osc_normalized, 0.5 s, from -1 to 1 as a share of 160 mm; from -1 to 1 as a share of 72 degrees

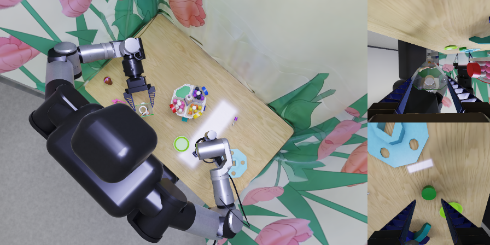R 248 -209 47, 0 0 -100, -98 18 -1, 68. L 185 129 131, -51 -75 -42, 82 -57 2, 82. Camera 157 -153 1235, 9 8 -99, 68 -73 0

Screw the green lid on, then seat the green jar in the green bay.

[-0.001, -0.006, -0.108, 0.000, 0.000, 0.000, -0.34, 0.000, 0.000, 0.000, 0.000, 0.000, 0.000, 0.19]
